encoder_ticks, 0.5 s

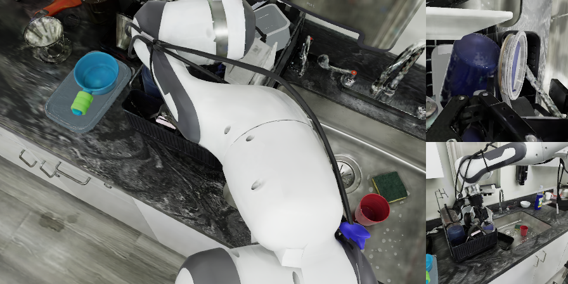R joints 0 44 31 -71 -17 91 -53, 603 243 202, -31 -9 -95, -94 15 29, 62. Camera 220 101 1000, 38 12 -92, 32 -95 0
2053,2546,2403,1237,1858,3080,1442,62

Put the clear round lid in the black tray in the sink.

2045,2530,2405,1204,1859,3114,1443,18
